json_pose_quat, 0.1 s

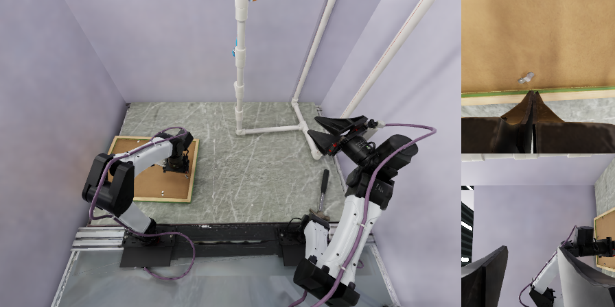R 230 -256 422, 86 50 -1, -1 0 -100, 52. L 269 189 50, 8 17 -98, 100 -6 7, 0. Camera -123 6 855, 52 -3 -86, -2 -100 2
{"right": {"position": [0.230, -0.256, 0.422], "rotation": [0.611, -0.615, 0.357, -0.349], "gripper": 0.052}, "left": {"position": [0.269, 0.189, 0.050], "rotation": [0.033, -0.723, -0.684, -0.090], "gripper": 0.000}}

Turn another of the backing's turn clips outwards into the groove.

{"right": {"gripper": 0.053}, "left": {"position": [0.267, 0.190, 0.045], "rotation": [0.043, -0.720, -0.687, -0.086]}}
